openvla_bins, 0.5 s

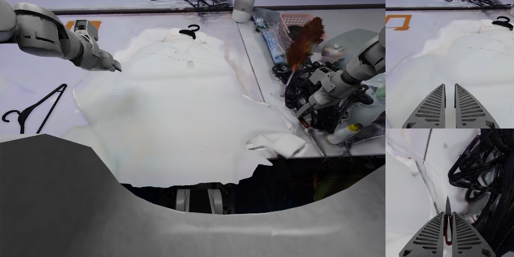R 497 -62 716, -2 42 91, 97 -23 13, 17. L -323 -252 656, -1 -15 99, 100 -1 1, 21. Base. Head 0 60. Camera 653, -1 -50 -87

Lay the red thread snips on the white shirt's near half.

112 121 82 122 122 121 23 128 128 128 128 128 128 47 128 128 128 128 128
